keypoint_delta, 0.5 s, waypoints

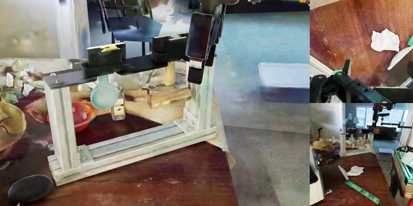R 72 238 531, -9 99 -7, -31 -10 -94, 88. Camera 610, 0 48 88, 100 0 0

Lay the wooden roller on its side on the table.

R499487688526468560418495638
